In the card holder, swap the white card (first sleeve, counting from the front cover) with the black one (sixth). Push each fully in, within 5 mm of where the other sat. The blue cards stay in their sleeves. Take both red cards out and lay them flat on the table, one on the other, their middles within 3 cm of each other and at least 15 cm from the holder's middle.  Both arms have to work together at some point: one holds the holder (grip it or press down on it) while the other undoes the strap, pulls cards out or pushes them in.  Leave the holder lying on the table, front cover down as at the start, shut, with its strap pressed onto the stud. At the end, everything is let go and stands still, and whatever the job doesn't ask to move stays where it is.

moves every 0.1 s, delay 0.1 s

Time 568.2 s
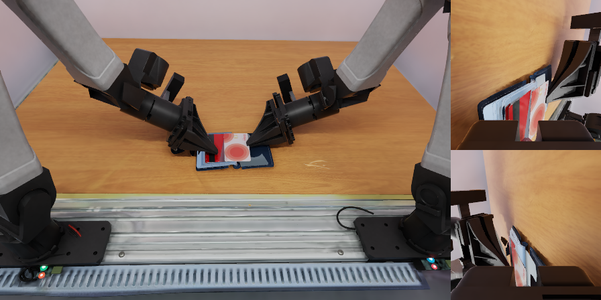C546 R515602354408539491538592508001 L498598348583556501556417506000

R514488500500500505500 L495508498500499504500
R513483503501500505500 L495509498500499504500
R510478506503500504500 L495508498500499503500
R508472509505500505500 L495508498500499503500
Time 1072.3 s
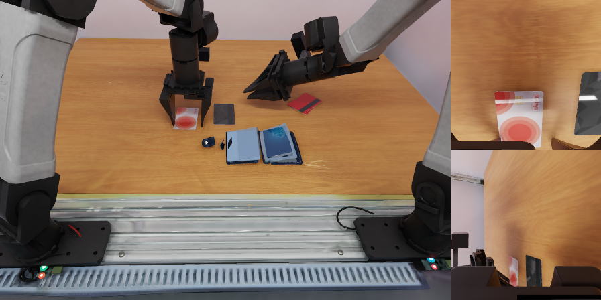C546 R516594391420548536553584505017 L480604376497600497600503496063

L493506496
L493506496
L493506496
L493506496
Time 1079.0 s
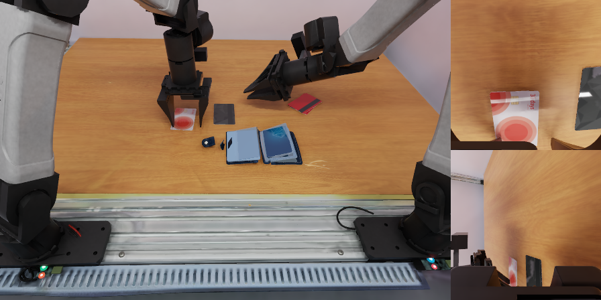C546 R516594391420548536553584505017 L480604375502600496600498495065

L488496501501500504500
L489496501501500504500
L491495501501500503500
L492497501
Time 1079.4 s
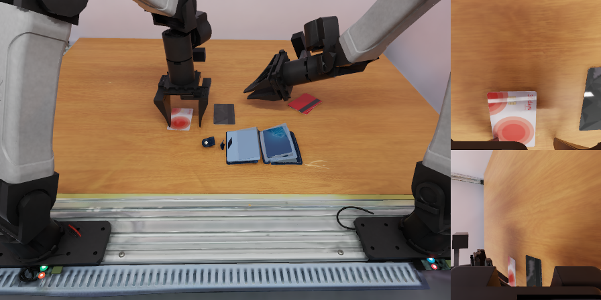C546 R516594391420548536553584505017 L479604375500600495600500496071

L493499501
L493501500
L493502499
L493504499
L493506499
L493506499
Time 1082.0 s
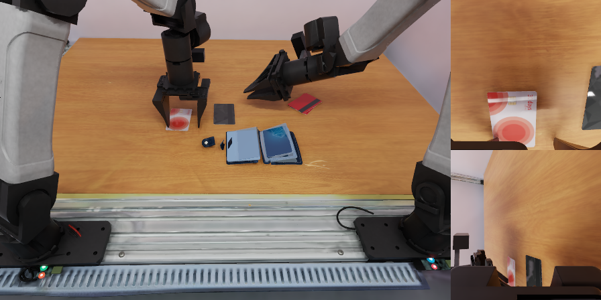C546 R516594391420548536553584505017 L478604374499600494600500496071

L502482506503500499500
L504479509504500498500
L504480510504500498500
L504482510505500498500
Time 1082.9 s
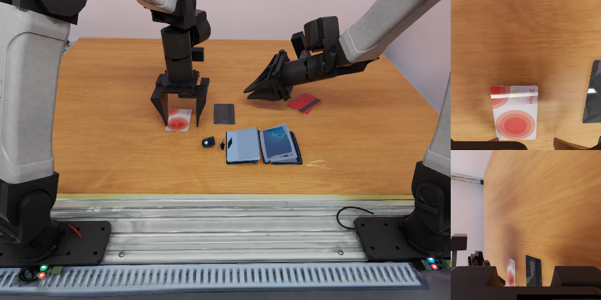C546 R516594391420548536553584505017 L477602373498600492600501496071

L502488506504500498500
L501491504503500499500
L500496502
hold
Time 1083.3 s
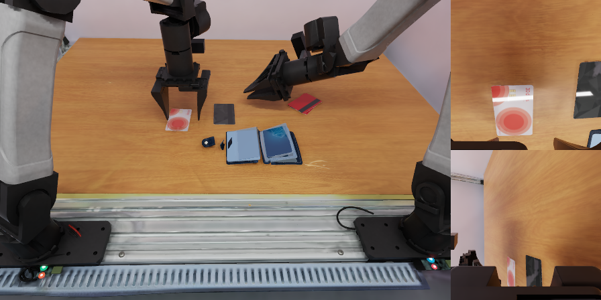C546 R516594391420548536553584505017 L478599375500600496600500495071

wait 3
L495504498
L490506497500500502500
L485508494499500503500
L483510493499500504500
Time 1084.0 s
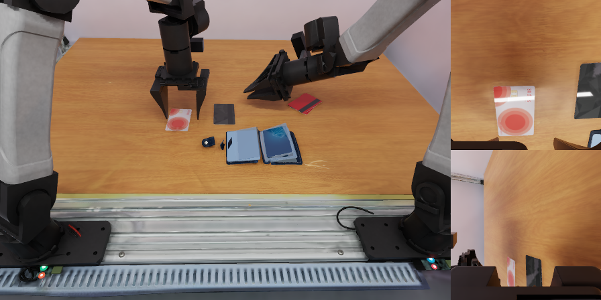C546 R516594391420548536553584505017 L477599375500600496600500496071

L488509494500500503500
L492506495
L496504496
L497506496
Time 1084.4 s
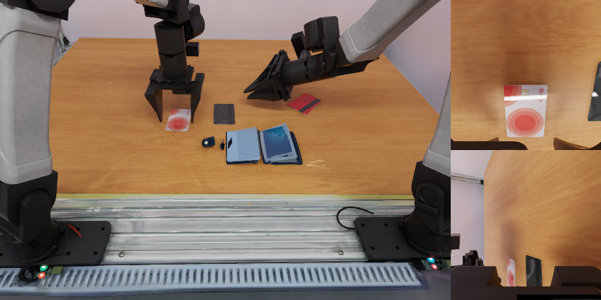C546 R516594391420548536553584505017 L474600374498600496600502496071

L497509496
L497511495
L497512495
L497513495
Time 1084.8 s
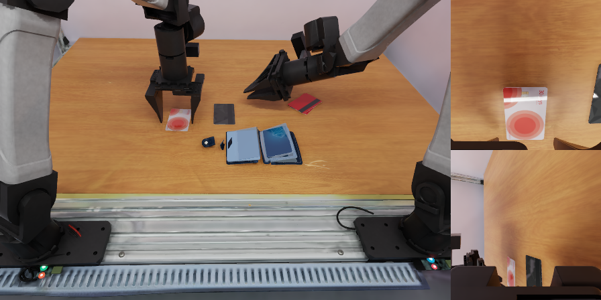C546 R516594391420548536553584505017 L474601375498600497600502496071

L496514494
L496516493
L496516493497500502500
L496515493497500502500
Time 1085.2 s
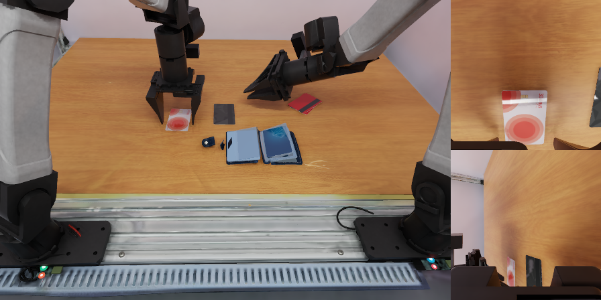C546 R516594391420548536553584505017 L475602375499600498600501496071

L496514493497500502500
L496514492497500502500
L495514492497500502500
L495513492497500502500
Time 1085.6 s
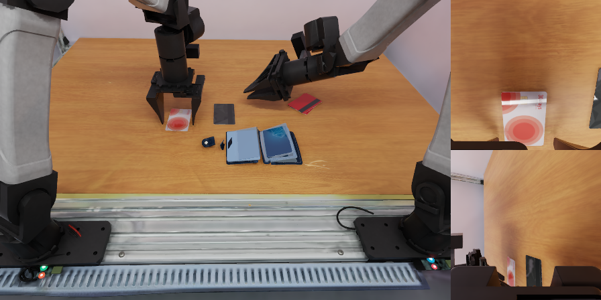C546 R516594391420548536553584505017 L475603375499600498600501496071

L496510493497500502500
L498508496
L499507498
L499505498
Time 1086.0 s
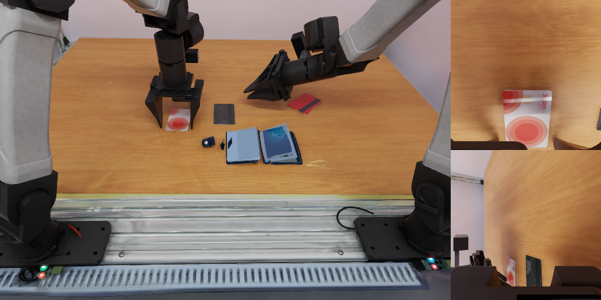C546 R516594391420548536553584505017 L474605374498600497600502496071

L499505498
L499505498
L499505498
L499505498
L499505498
L499505498
L499505498
L499505498
L499505498
L499505498
L499505498499500502500
L499505498499500503500
L500505498499500504500
L500505498499500504500
L498505499499499504500
L498505500499499503495
L498505499499499503495
L499504499499499502493
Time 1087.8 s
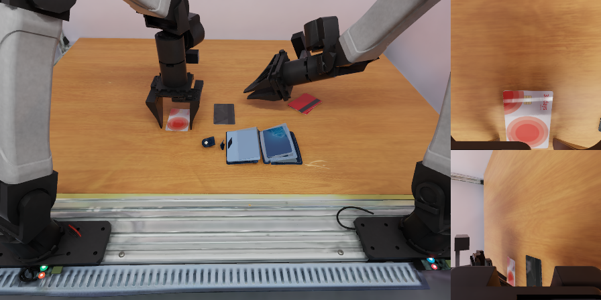C546 R516594391420548536553584505017 L474605374497600497600503496067

L499504499499499502495
L498505500
L499504499
L499504499
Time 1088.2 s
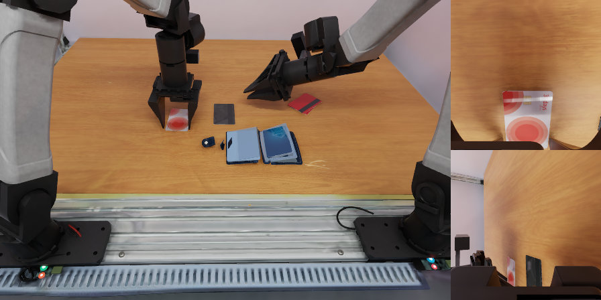C546 R516594391420548536553584505017 L474605374497600497600503496059

L499504499
L498504499499499502495
L498504499499500502495
L498504499
L498504499
L498503499
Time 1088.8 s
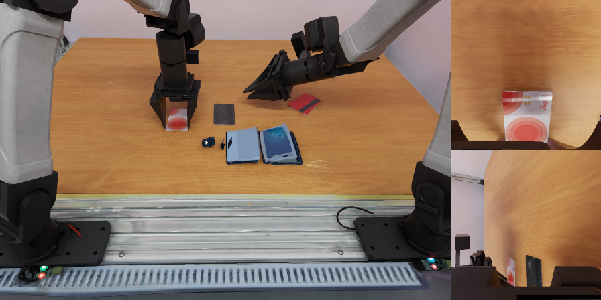C546 R516594391420548536553584505017 L474605374497600496600503496054

L498504499
L498503499500500502495
L498504499500500502495
L498504499
L497504499
L497503499
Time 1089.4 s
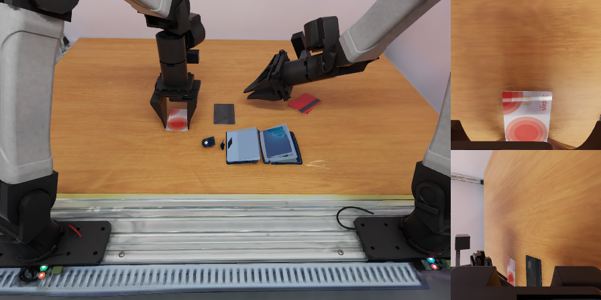C546 R516594391420548536553584505017 L474605374497600496600503496052

L497504499
L498503499500500502495
L497504499500500502505
L497503499
L497504499
L497504499
L498503499
L498504499
L498504499
L497503499
L497504499
L497504499
L497503499
L498503499
L498504499
L497504499
L497504499
L497503499
L498503499
L498503499
L497504499
L497504499
L497504499
L498499499
L498495499500500501500
R486495495498496502500 L498491500
R473490490495492504500 L499487501500500500500
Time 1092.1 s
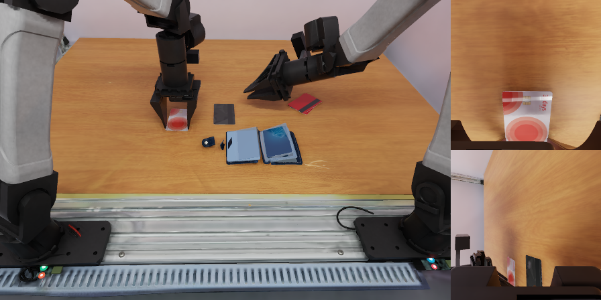C546 R516594391420548536553584505017 L474605374497600496600503496051

R473489491495492505500 L501487502
R464484491496490507495 L503479505502500491500
R461486489494489507495 L503471506502500484500
R467492490493490506500 L503469505502501483500
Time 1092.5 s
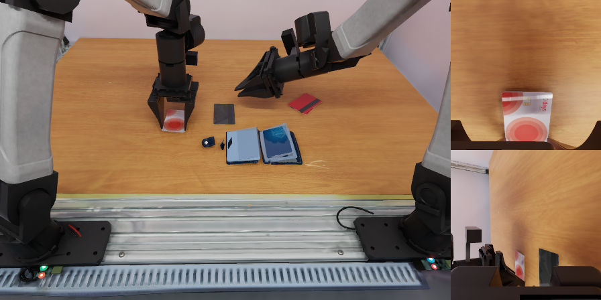C546 R508590388416546528549587507012 L472605373494600493600506497051

R465494488492489506500 L502461504503501479500
R464494487491489506500 L504456501503502476500
R468495489492490505500 L505460500503503479500
R466493487492489506500 L505460499503503478500
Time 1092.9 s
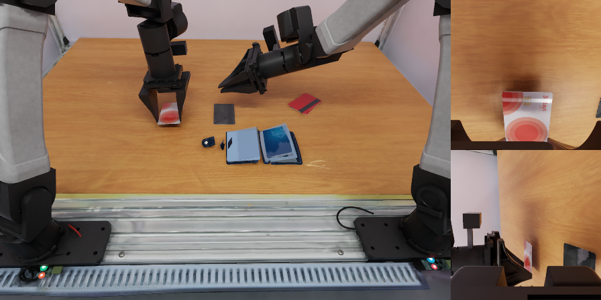C546 R500587385411542518544590507010 L470600374505600493600495499051

R467494488492490505500 L505462497502503478500
R468496489492490505500 L505461497502503478500
R472501491493493503500 L506467498504503483500
R476507496494496502500 L508472498505503487500
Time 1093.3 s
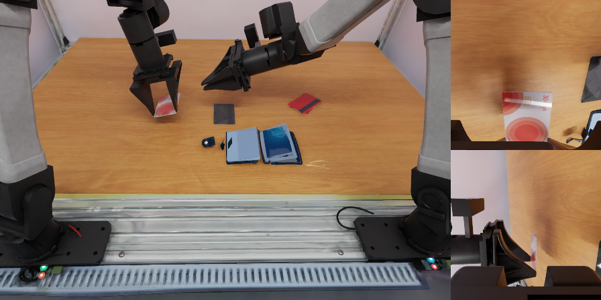C546 R489583381407537506537593507010 L468593375521597492598479500051

R484508499496498500500 L509476497504503490500
R484509501497499500500 L507478497504502492500
R484508502 L506478498504502493500
R483509502 L506479498504502493500
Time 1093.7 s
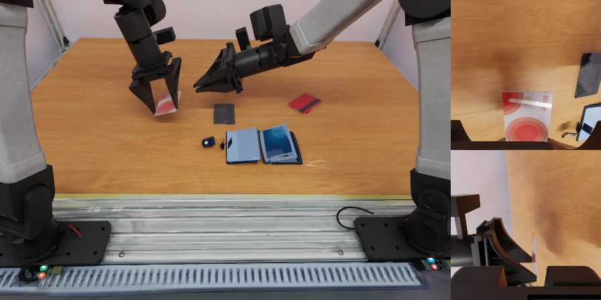C546 R485584380407536503536593504010 L469592374525596491597475499051

R486509502 L505481500505501494500
R487509503 L503487500503501496500
R486508505 L501494499
R485509505
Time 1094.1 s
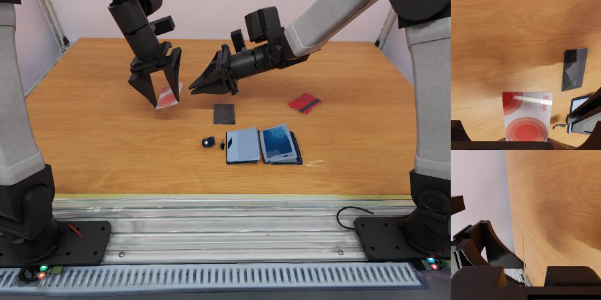C546 R483585379407536502536593503010 L470587374530595494595470497051

R484510504
R487510504
R490508504
R492507505
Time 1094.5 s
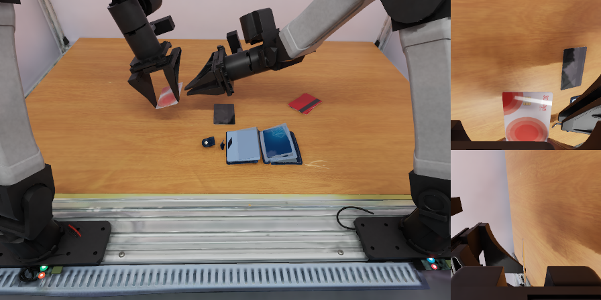C546 R480585379407536501536593503010 L470586374531595494595469496051

R492506505
R492506504
R492507504
R494507502
R496504501
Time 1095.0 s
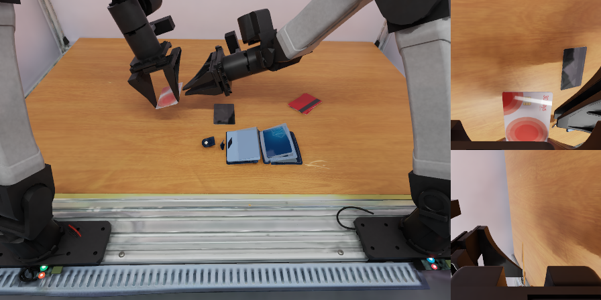C546 R479586380407536502536593504010 L470586374531595494595469496051

R498501501
hold
hold
hold
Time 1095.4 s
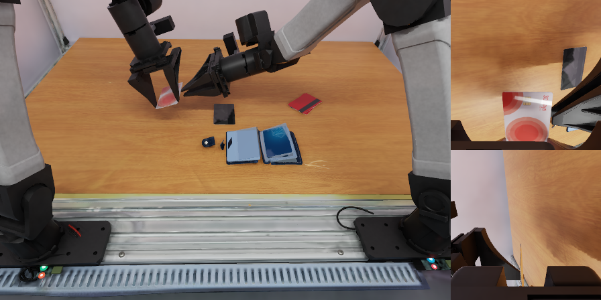C546 R478587380407537502537593503010 L470586374531595494595469496051

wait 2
R500499499
R500498499
R500496499
R499495499
R499495499
R500495499
R498497499
R496498499
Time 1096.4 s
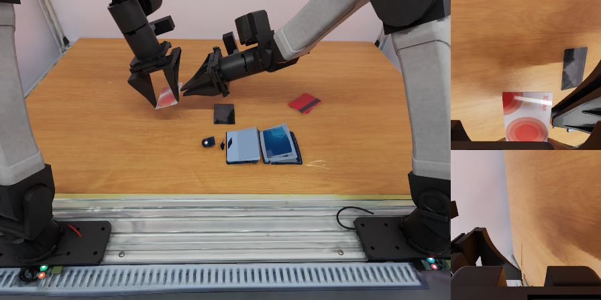C546 R478587380407536502536593503010 L470587374530595494595470496051

R494499500
R493501500
R495502500
R498504500
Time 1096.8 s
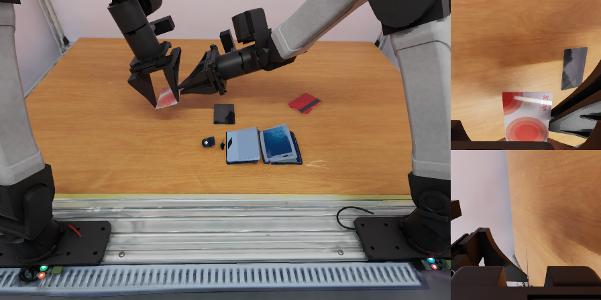C546 R476586380407536502536593504010 L470587374530595494595470496051

R500503500
R500503500
R500503500
R500503500
R500502500
hold
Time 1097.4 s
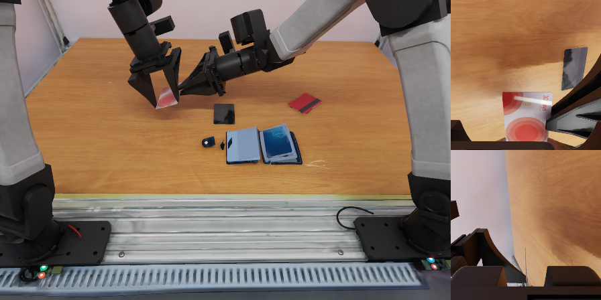C546 R476586380407536502536593504010 L470587374530595494595470496051

hold
hold
R500501499
R499502499
R499502499
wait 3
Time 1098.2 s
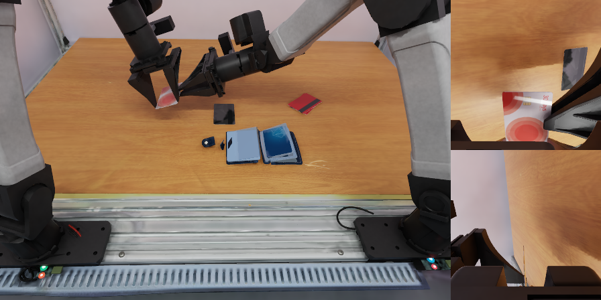C546 R475587380407537502537593503010 L470587374530595494595470496051

hold
R500500500500500500496
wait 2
R500500500500500500507
R500500500500500500506
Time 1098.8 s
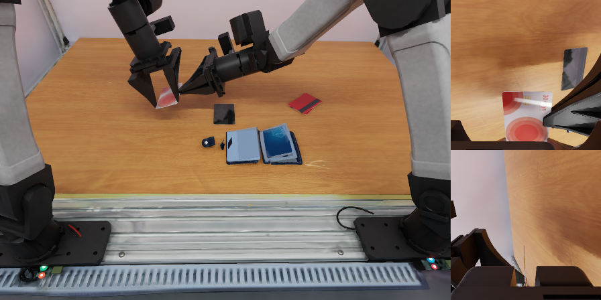C546 R475587380407537502537593503001 L470587374530595494595470496051

R500500500500500500506
R500500500500500500496
hold
hold
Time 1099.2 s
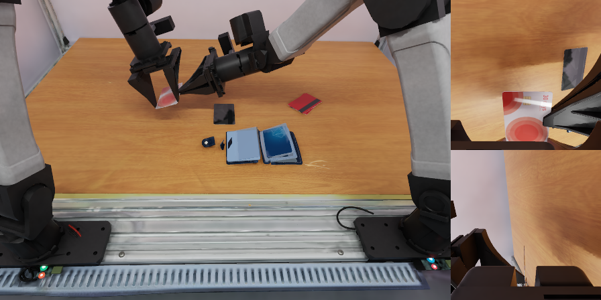C546 R475587380407537502537593503000 L470587374530595494595470496051

hold
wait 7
L500500500500500500514
hold
L500500500500500500496
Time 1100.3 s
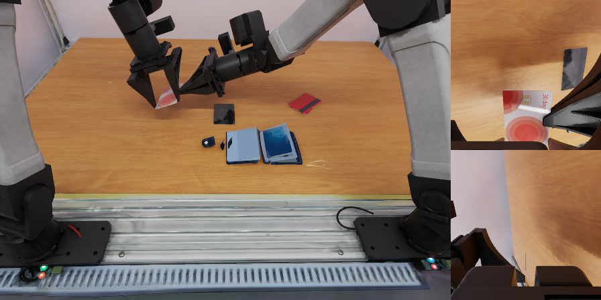C546 R475587380407537502537593503000 L470587374530595494595470496062

L500500500500500500490
hold
hold
hold
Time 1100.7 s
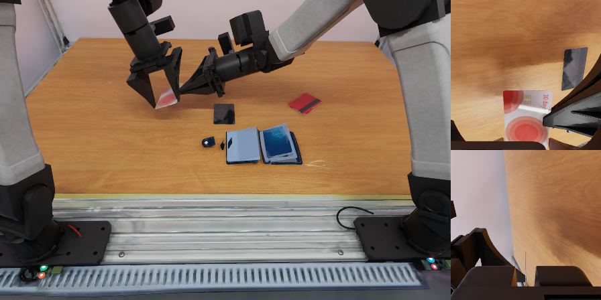C546 R475587380407537502537593503000 L470587374530595494595470496058

hold
hold
L500500500500500500510
L500500500500500500510
L500500500500500500505
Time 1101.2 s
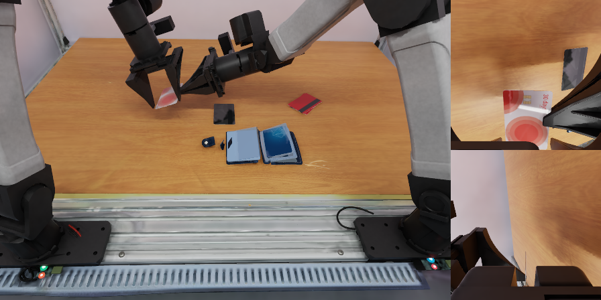C546 R475587380407537502537593503000 L470587374530595494595470496066

hold
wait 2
L495493500500500499500
L491487500500500498500
L488482502501500497500
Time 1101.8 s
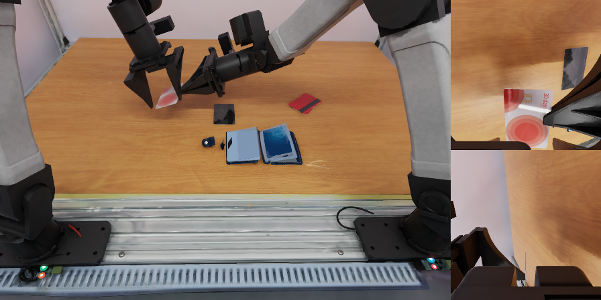C546 R475587380407537502537593503000 L469586374530595493595470498068

L488478503502501495500
R514499496 L505485498503501491495
R528498491500498499500 L522493493504501487495
R533498487 L527497488503501487490
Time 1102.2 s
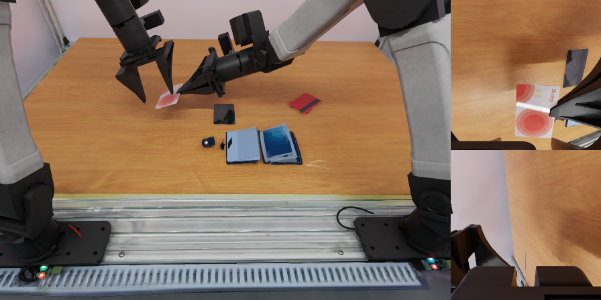C546 R476588380407537502537593502000 L467583375534594494594466500063

R541490486502497500500 L532499479499500487490
R544480486505496502500 L536501477499499486490
R538478485506496503500 L533499478499498487493
R539480485506495503500 L533499477498498486490
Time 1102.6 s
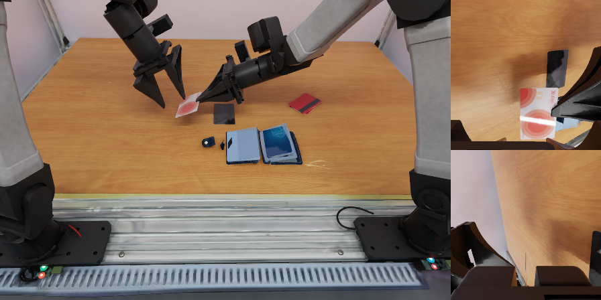C546 R488589377408540500540592499000 L476586373545589497589455499046

R542485481504495502500 L535499478498497485490
R539487482504495501500 L531499478497498487490
R540486483505495502500 L529500478496499488490
R541486482506495502500 L529502482497499488492
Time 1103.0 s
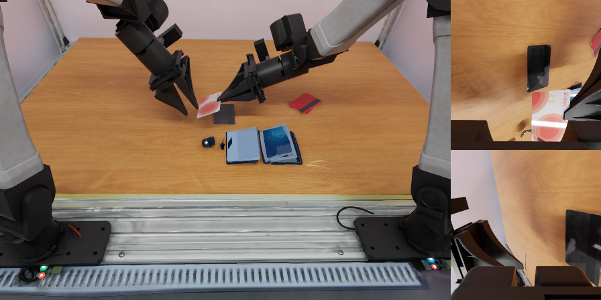C546 R500588374409541498541591499000 L485589370555583499583445501028

R537487482507495503500 L525501483497499490495
R537493481507495501500 L525503481496500490491
R538499477506495500500 L526506482496500490490
R535501478506495500500 L523507482496501491494
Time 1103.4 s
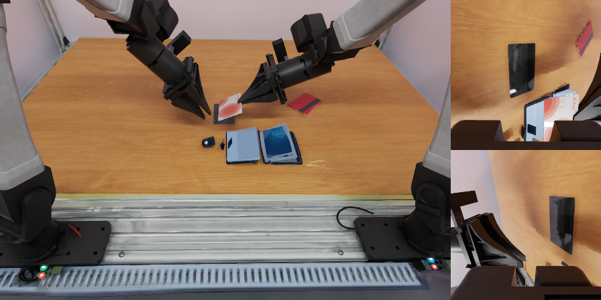C546 R511587370410542495542591498000 L494590369564577501577436501010

R535502479507495500500 L523511480494501491495
R534502479508495499500 L522515481493501492494
R533502480509495500500 L520516480492501493500
R522499487510495501500 L513513480492501496500
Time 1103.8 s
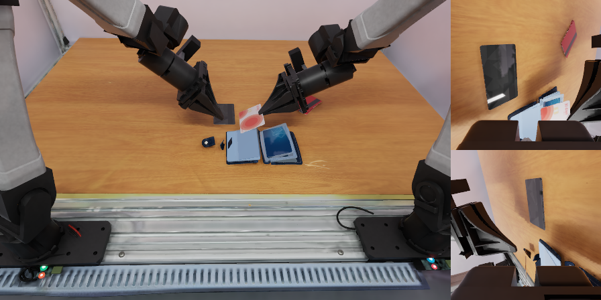C546 R521589365411545492546589497000 L501591369571570503570429499000

R518499488509496501500 L506508483493501498500
R517499487507496501500 L501505486495501499500
R518499488506497501500 L500505488497501500500
R516498489506498501500 L500506488497501500500
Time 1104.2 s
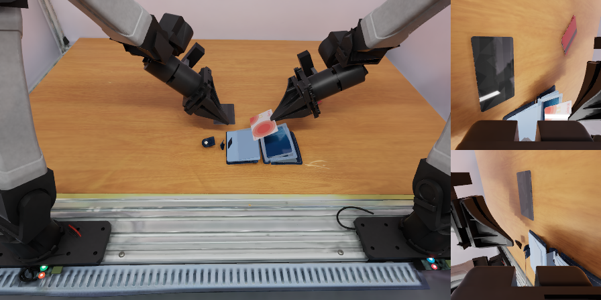C546 R528591362412547490547588500000 L504593367574568501568426502000

R513498490506498501500 L500506488497501500500
R512498489505498501500 L500504490
R511497490505498501500 L500501494
R511498490505499501500 L500500497
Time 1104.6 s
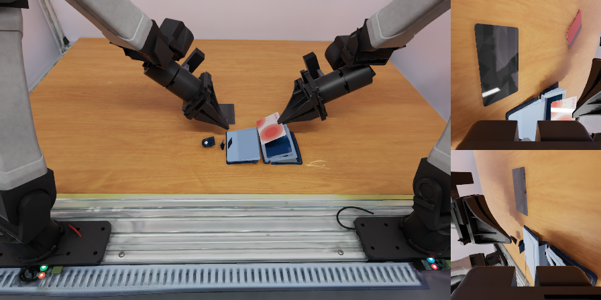C546 R532592360413548490548588502000 L504595364573568498568427503000

R511498490504499501500
R509497491503499501500
R506496493504499501500
R504496494504499501500
